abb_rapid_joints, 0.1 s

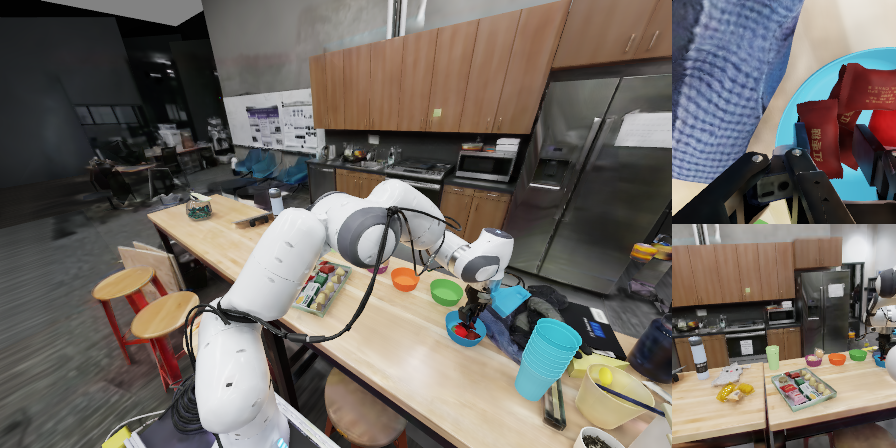R joints -31 37 -6 -93 6 129 -102, 555 -401 42, -2 2 -100, -89 46 2, 35. Camera -127 -335 701, 75 49 -44, 52 -85 -5
MoveAbsJ [-31.0,37.3,-5.8,-92.8,6.2,129.5,-102.3], vmax, fine, tool0;
g_MoveTo 35.3;

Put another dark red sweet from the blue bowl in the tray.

MoveAbsJ [-31.1,36.8,-5.4,-94.9,6.0,132.3,-102.5], vmax, fine, tool0;
g_MoveTo 31.6;
